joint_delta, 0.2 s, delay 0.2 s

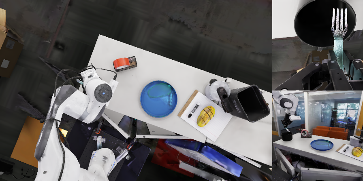R joints -3 -8 25 -138 43 130 -99, 429 269 174, -5 48 -87, -100 -3 4, 17. Camera 487 -8 1003, 4 2 -100, 44 -90 0

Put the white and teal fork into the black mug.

R510594503505562560362483
